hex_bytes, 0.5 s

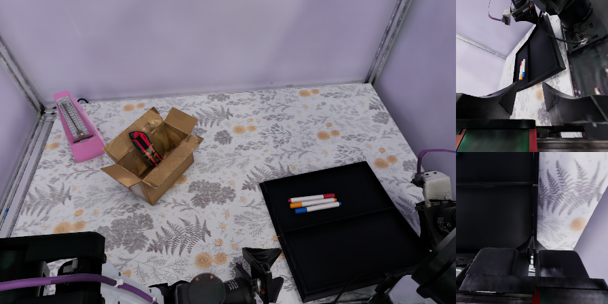R 434 675 290, -8 92 39, 98 -1 22, 3. L 91 624 214, 92 16 35, 12 75 -65, 58. Camera 718, -1 77 64, 100 1 0

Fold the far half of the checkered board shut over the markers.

9448096AA80C393800FFF80B7F883B800800800502
